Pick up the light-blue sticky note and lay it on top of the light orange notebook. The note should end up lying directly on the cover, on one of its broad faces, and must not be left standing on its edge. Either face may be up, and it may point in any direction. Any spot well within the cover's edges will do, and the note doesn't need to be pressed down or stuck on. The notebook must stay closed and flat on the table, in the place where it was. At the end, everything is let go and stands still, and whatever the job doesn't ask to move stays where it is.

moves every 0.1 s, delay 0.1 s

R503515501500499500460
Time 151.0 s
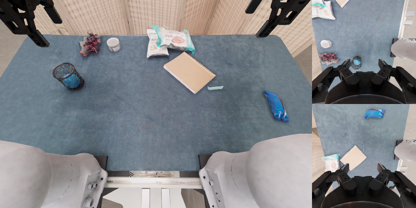C564 R562553330498600503497502400083e560469210 L436555325501600497501497400085e436469209

R506529502499498500460
R506529501499498500460
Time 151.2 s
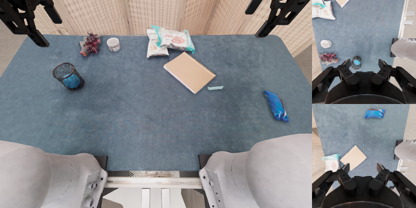C564 R562554330498600503498503400072e561469210 L436555325501600497501497400085e436469209

R508540501498498500468
R510545501498497499478
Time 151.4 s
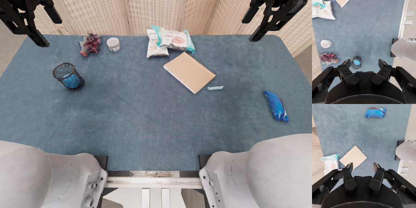C564 R562558330497600502498502400053e561468212 L436555325501600497501497400085e436469209

R511550502498497499487
R512554501498496499500
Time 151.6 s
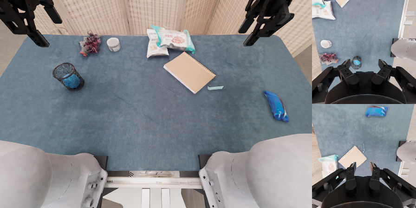C564 R563564331497600502499502400040e561467215 L436555325501600497501497400085e436469209

R513556501498496499500
R513554501498496499500
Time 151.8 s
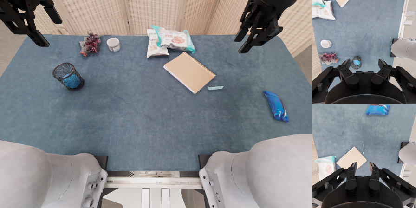C564 R564573331497600501501501400040e561465220 L436555325501600497501497400085e436469209

R512554501498497499500
R512555501498497499500
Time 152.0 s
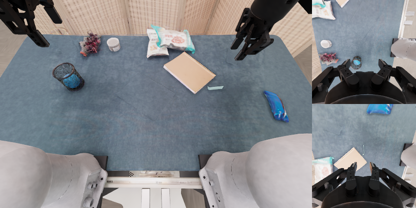C564 R565580331497600501502501400040e562464225 L436555325501600497501497400085e436469209

R512554500498496498500
R512555500498496498500
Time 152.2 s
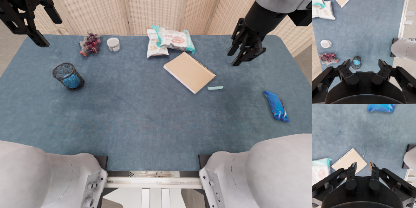C564 R566585332498600500503500400040e562463229 L436555325501600497501497400085e436469209

R511555500497496499500
R511552499497497499500
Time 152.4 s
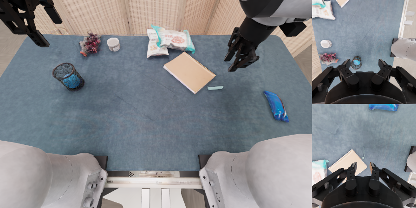C564 R567594332498600499505500400040e562462238 L436555325501600497501497400085e436469209

R510541499498497499500
R509536499498497499500
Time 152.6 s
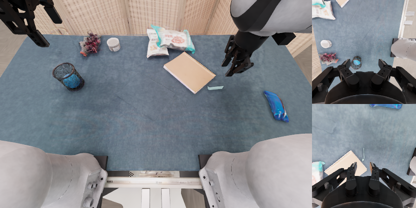C564 R567599332498600499506499400040e562461243 L436555325501600497501497400085e436469209

R507531499499497499500
R507528499
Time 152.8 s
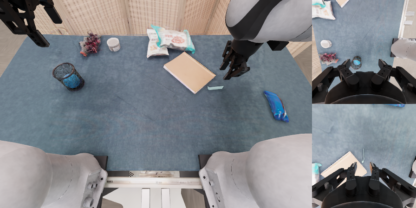C564 R568603332499600498507498400040e562461249 L436555325501600497501497400085e436469209

R506525499
R506523498
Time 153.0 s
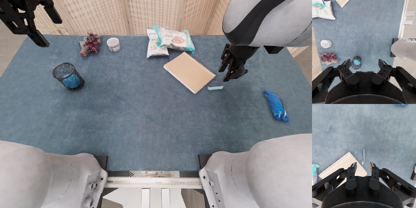C564 R568606332499600498507498400040e562461252 L436555325501600497501497400085e436469209

R506520498
R505518498499498500500
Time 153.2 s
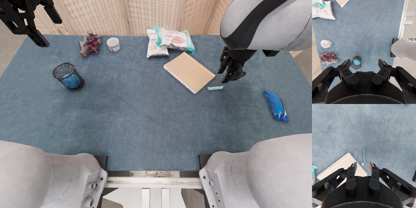C564 R568608332499600498508498400040e563462255 L436555325501600497501497400085e436469209

R505517498
R505516498
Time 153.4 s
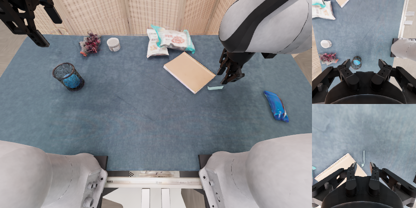C564 R569610332499600498508498400040e563462257 L436555325501600497501497400085e436469209

R504515499
R504512499
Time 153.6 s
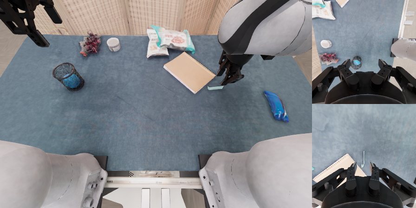C564 R569611332499600497509498400040e563462258 L436555325501600497501497400085e436469209

R503509499
R503507500
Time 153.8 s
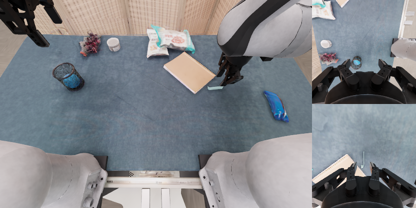C564 R569612332499600497509497400040e563462259 L436555325501600497501497400085e436469209

R503505500
R503505500
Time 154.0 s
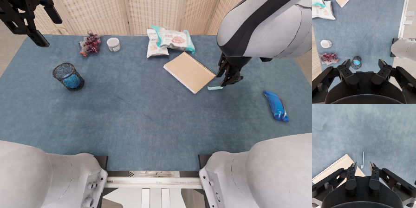C564 R569612332499600497509497400040e563462259 L436555325501600497501497400085e436469209

R503505500
R502505500
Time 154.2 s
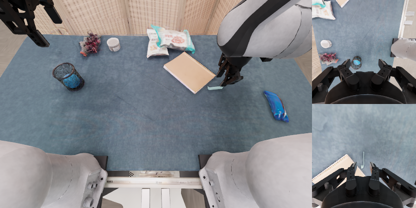C564 R569612332499600497509497400040e563462260 L436555325501600497501497400085e436469209

R501504500
R500502500
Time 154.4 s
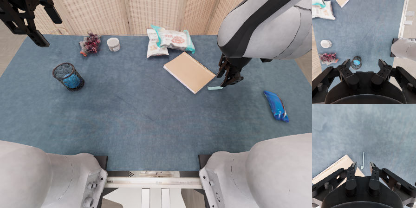C564 R570613332499600497509497400040e563463260 L436555325501600497501497400085e436469209

hold
hold
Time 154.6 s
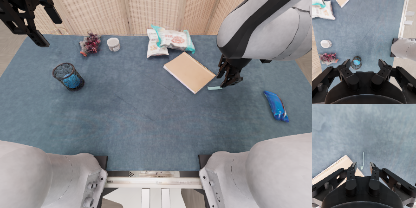C564 R570614332499600497509497400040e563463261 L436555325501600497501497400085e436469209

hold
hold
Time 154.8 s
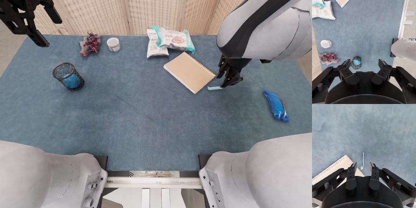C564 R570614332499600497509497400040e563463261 L436555325501600497501497400085e436469209

hold
hold
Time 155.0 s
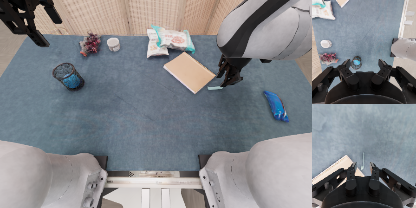C564 R570614332499600497509497400040e563463261 L436555325501600497501497400085e436469209

hold
R499515499
R498530498
R498531498
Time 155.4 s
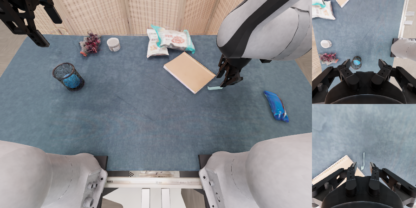C564 R570616332499600498509498400040e563464265 L436555325501600497501497400085e436469209

R497532496
R496530497
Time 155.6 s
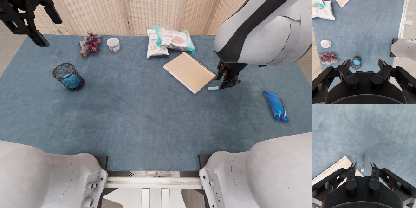C564 R570621331499600497509497400040e563465270 L436555325501600497501497400085e436469209

R496520500499499499481
R496512502499499499481
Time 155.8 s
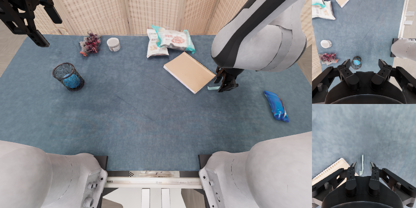C564 R570623330499600497509497400037e563466272 L436555325501600497501497400085e436469209

R496505503500499500484
R496502504500499500494
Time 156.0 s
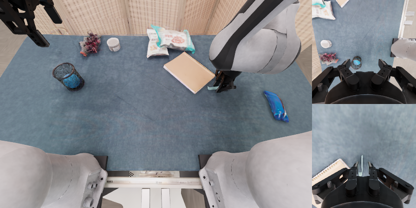C564 R570625331499600496509496401021e563467274 L436555325501600497501497400085e436469209

R496501503
R496501502
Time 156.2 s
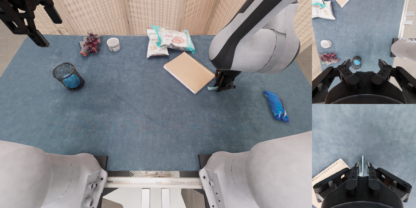C564 R570625331499600496509496401021e563467275 L436555325501600497501497400085e436469209

R496501501
R497501500
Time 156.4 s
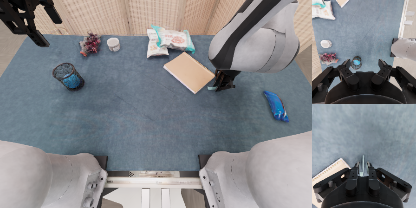C564 R570625331499600496510496401021e563467275 L436555325501600497501497400085e436469209

hold
hold
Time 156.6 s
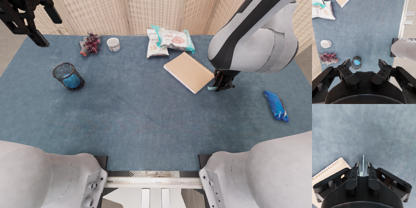C564 R569625331499600496510496401021e563467275 L436555325501600497501497400085e436469209

hold
R500500500501501500479
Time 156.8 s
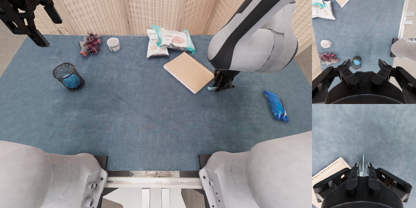C564 R569625331499600496510496401021e562467275 L436555325501600497501497400085e436469209

R500500500501501500479
R500500500500501500482
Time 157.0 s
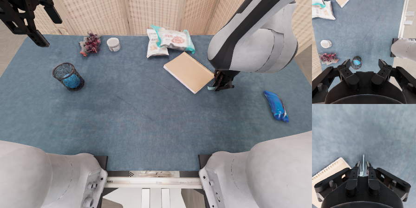C564 R569625332499600497510497401005e562467275 L436555325501600497501497400085e436469209

R500500499500501500492
hold
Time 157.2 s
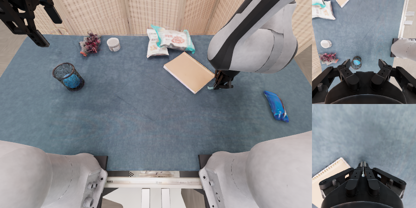C564 R569625332499600497510497401002e562467275 L436555325501600497501497400085e436469209

hold
hold
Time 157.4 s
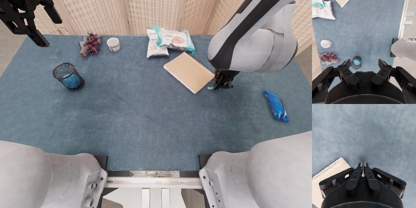C564 R569625332499600497510497401002e562467275 L436555325501600497501497400085e436469209

hold
hold
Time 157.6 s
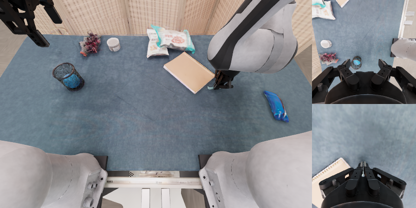C564 R569625332499600497509497401002e562467275 L436555325501600497501497400085e436469209

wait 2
R499486500500497500498
R498472501500493500498
R490456508500485500498
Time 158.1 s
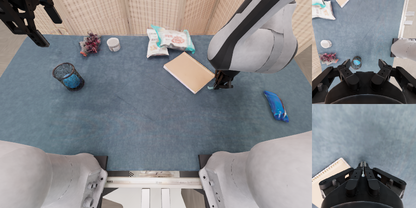C564 R569624332499600497510497401002e562466274 L436555325501600497501497400085e436469209

R483443514500478500498
R485452513500482500498
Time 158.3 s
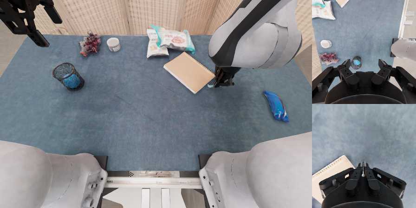C564 R567618334499600497518497402002e562465268 L436555325501600497501497400085e436469209

R491466507500488500498
R499482500499493500498
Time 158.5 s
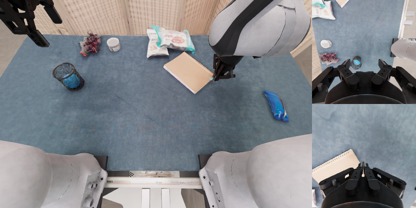C564 R564612337499600499524499403002e562463263 L436555325501600497501497400085e436469209

R503493495498495500498
R504497494497496499498
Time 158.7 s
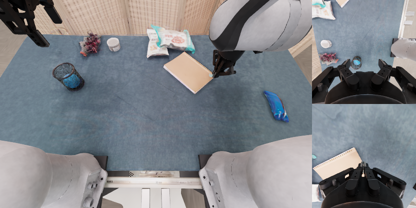C564 R564611337499600499526499403002e562463261 L436555325501600497501497400085e436469209

R505497495497496499498
R505496497498497499498
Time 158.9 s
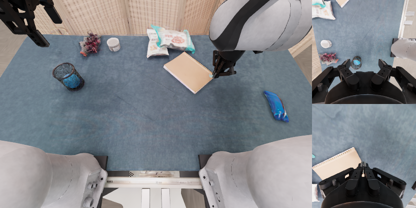C564 R564611336499600497527497404002e562463261 L436555325501600497501497400085e436469209

R504496499
R504496501
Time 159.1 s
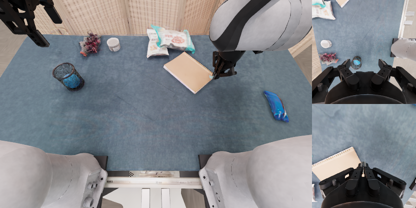C564 R564610335500600496529496404002e562463260 L436555325501600497501497400085e436469209

R503497501
R503498501
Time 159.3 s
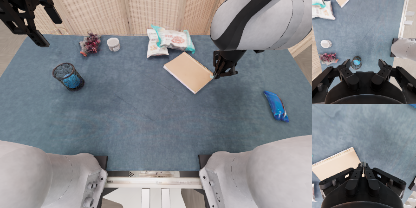C564 R564610335500600496529496404002e562462260 L436555325501600497501497400085e436469209

hold
hold
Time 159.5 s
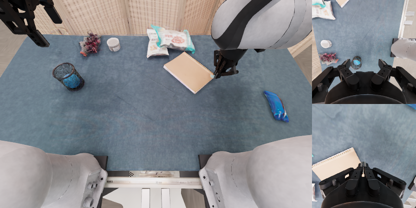C564 R565610336500600496529496404002e562462259 L436555325501600497501497400085e436469209

hold
hold
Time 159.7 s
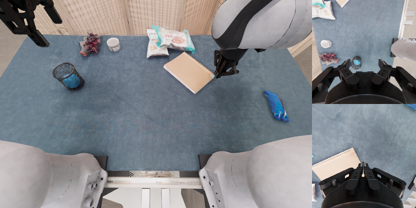C564 R565610336500600496529497404002e562462259 L436555325501600497501497400085e436469209

hold
R496500503501496503498
R493499506501491506498
R489498510502486510498
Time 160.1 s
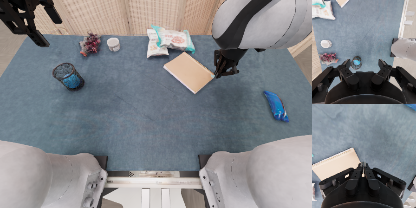C564 R565609336499600497533497405002e562462259 L436555325501600497501497400085e436469209

R485498514503483513498
R482499516503481514498
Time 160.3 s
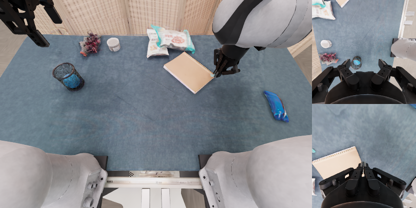C564 R563608338491600498543502410002e562462259 L436555325501600497501497400085e436469209

R480501516504480514498
R480503517504479514498
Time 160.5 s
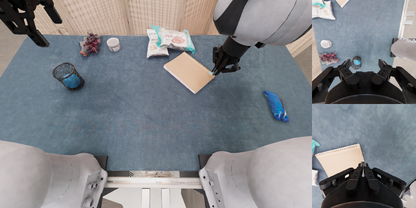C564 R561607340484599499552508415002e562463260 L436555325501600497501497400085e436469209

R480506517505479513498
R481507518505480513498
